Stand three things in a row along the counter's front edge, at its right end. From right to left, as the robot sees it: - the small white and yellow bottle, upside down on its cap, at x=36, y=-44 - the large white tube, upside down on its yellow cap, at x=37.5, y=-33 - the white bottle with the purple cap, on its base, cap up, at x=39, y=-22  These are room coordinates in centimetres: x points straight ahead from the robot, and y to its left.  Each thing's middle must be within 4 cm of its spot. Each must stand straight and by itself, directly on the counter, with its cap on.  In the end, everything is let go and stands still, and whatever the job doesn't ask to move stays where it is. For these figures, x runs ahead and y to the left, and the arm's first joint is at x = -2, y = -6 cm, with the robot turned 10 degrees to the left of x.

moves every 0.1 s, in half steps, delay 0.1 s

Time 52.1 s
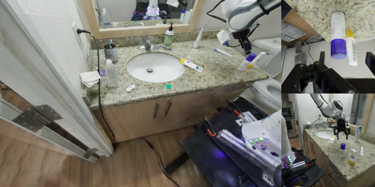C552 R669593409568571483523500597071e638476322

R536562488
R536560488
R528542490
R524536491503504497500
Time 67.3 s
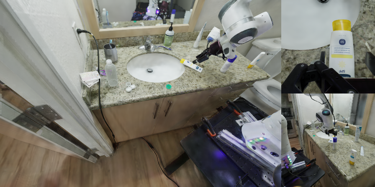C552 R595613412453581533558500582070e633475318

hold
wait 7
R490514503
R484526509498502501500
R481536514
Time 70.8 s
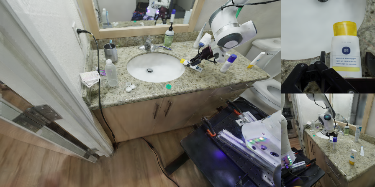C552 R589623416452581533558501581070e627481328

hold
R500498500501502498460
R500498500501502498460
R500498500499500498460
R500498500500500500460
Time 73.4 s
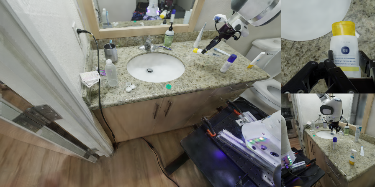C552 R607594413460592506562522575046e643472310

R600406486446512478490
R603416490447512473490
R608426492449510467490
R612436498450510464490
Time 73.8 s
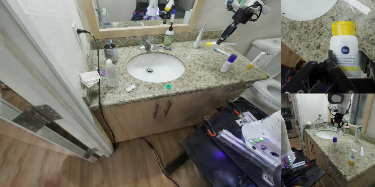C552 R623580410470594485568532566046e646472309

R606450501454510463490
R603462504456510463490
R587472507464508467490
R589480506465508466490
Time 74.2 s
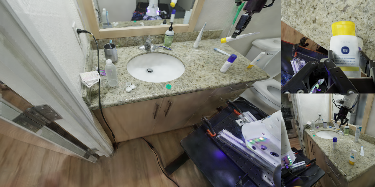C552 R638572409484593468574533558046e645474315

R592484503467508466490
R586488503470508467490
R590500502470510467490
R592510501469510465490
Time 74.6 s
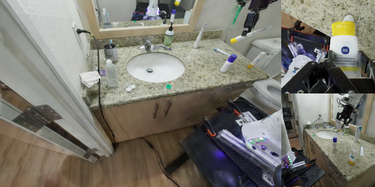C552 R650570408496590456580529553046e644477324

R585516501472510466490
R579534501471510464490
R573548500469512465490
R562552499472512466490
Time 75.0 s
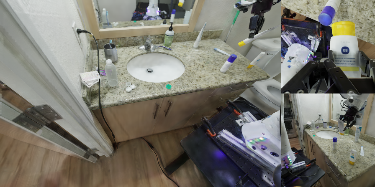C552 R661573407506585447585524547046e643480331

R554566501471512464490
R548574501469512465490
R538570502472510466490
R532576503470512467490
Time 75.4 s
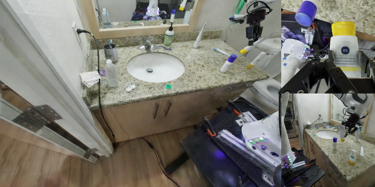C552 R669583406514576437590517541046e641487341

R526574505470512467490
R522570504472512468490
R519550507478508475490
R514540506481506478490
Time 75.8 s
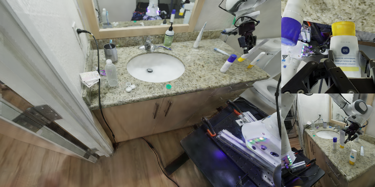C552 R672597406520565426594509534046e638498352

R510530507482506480490e476568548
R508524506482506482490e475566544
R505522505485506483490
R499522504486506487490
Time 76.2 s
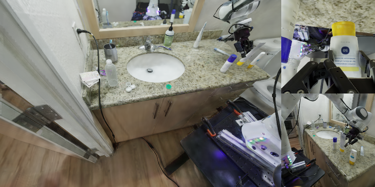C552 R674602406523558422595505532046e636506358

R495520504488506489490
R495518504488506489490
R492516502490506488490e478548525
R492516502490508488490e475550524
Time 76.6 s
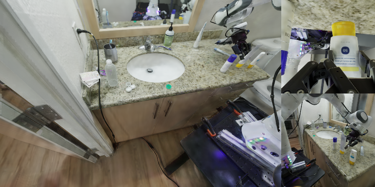C552 R674605406524554419595504531046e634511362

R492512502491506490490
R492506502493504491490
R492500502495502495490
R492496500495502495490
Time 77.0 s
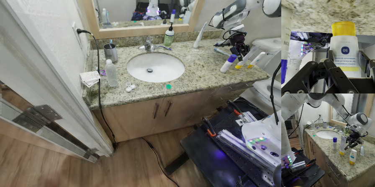C552 R674607406524552418596502530046e632515363

R492494500
R494494500
R494498500
hold
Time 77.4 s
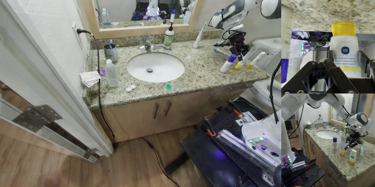C552 R674606407524550417596501529046e632516364

hold
hold
hold
hold
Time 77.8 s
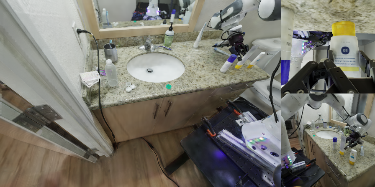C552 R673607407525549417596501529046e631517364

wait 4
R499506498502502499490
R501512498
R501516498504502499490
R504522499
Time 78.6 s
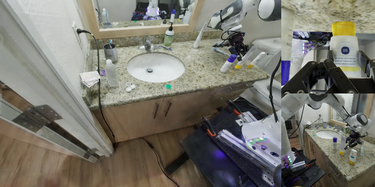C552 R673607407524549417596500528046e631517364

R506526498
R506532498e484514502
R508528498e482514503
R508522500
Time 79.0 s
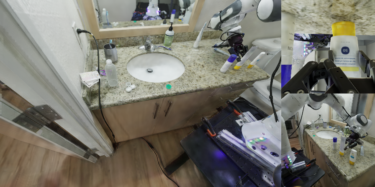C552 R673609406523550416596500526046e631518365

R508516500
R506512500
R507510502
R509510502503496503490
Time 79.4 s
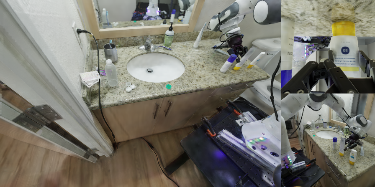C552 R673610406523550416597498526046e629520365

R508508500
R505506496
R503504495
R499504496
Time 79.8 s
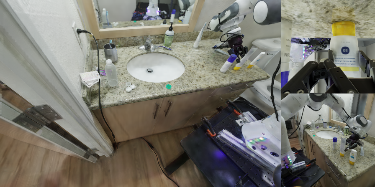C552 R674611407524551417596499527046e629519365

R498504499
R498504499
R498504499
hold
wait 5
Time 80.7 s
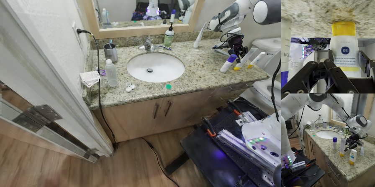C552 R674611407524551417596499527046e629519365

hold
hold
hold
R498502499500500500540
R498502499500500500540
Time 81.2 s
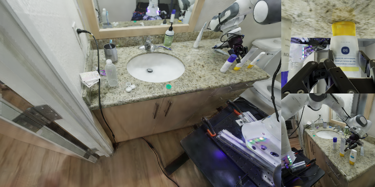C552 R674611406524551417596499527046e629519365

R498502499500500500540
R500496500498500499535
R503488503499502498527
R505484505499502498518
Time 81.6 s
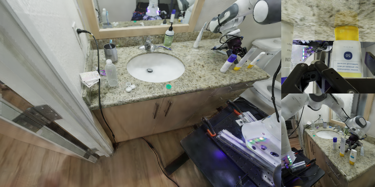C552 R673613406524551417596500528078e629519365

R505484505499502498510
R505486505
R504488505
R501490504
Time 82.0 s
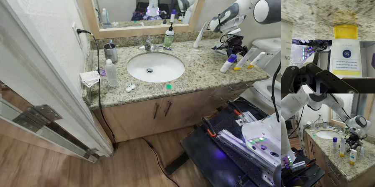C552 R674612406523551418596500527087e629519365

R501494502
hold
hold
hold
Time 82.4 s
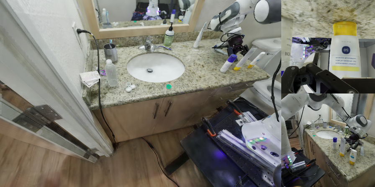C552 R674611406523551417596500527087e629519365

R502504499
R497490518
R491478536
R486452560
R482432578
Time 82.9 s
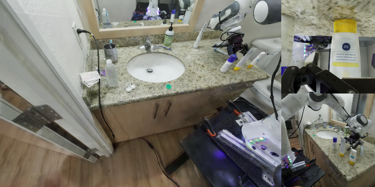C552 R672607409523551417596500527087e630520366

R483416580
R484408575
R490438555
R498472536499494502500
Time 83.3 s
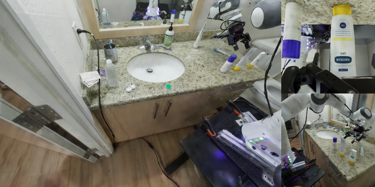C552 R669592418523551417597498525087e633525368

R502502522499494502500
R501516512497494503500
R500516508497494503500
R500512506497494505500
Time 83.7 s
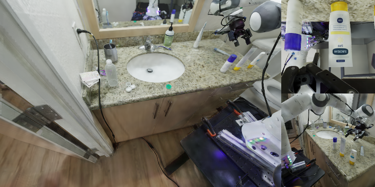C552 R670591420523551417597497525087e635528369

R501508504499496504500
hold
hold
hold
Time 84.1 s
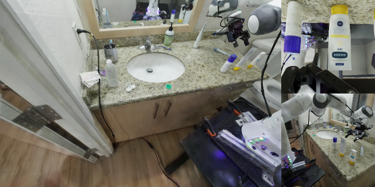C552 R670593421524551417596499527087e635530370

hold
hold
hold
hold
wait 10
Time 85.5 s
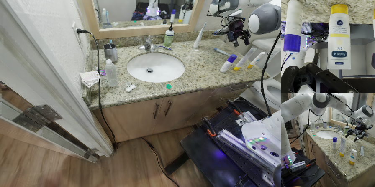C552 R670592421524551417596500527087e635529370

done
